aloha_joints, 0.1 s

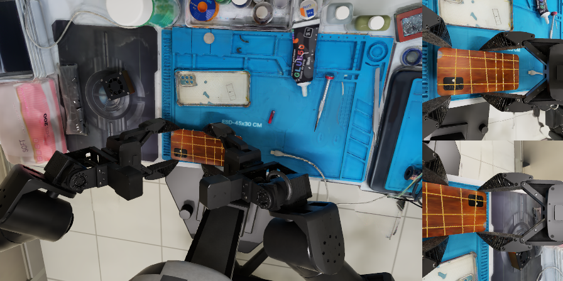R joints -3 -28 40 -126 22 39 69, 251 52 31, -8 71 -70, 99 12 0, 77. L joints 12 57 -21 -143 0 49 -51, 246 110 36, 5 -58 -81, -100 -9 0, 74. Camera 527 -64 733, -34 13 -93, 15 -97 -19
[0.217, 0.988, -0.370, -2.500, 0.003, 0.849, -0.895, 0.80, -0.046, -0.480, 0.692, -2.208, 0.379, 0.687, 1.198, 0.83]

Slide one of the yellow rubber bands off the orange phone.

[0.217, 0.991, -0.372, -2.496, -0.002, 0.855, -0.892, 0.35, -0.027, -0.519, 0.649, -2.215, 0.361, 0.668, 1.204, 0.79]
